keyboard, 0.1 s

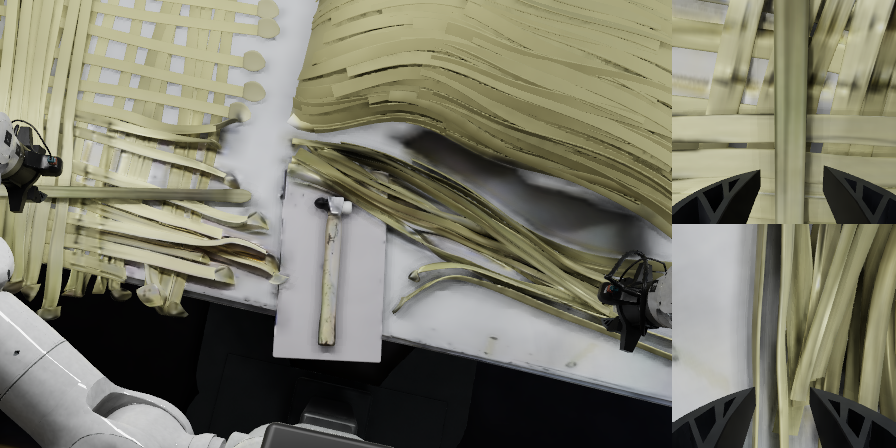R 487 1157 80, -13 99 0, 32 4 95, 31. L -541 1162 315, -3 100 0, -1 0 -100, 45. Camera 1246, 0 98 20, 100 0 0

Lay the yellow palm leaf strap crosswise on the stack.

esc
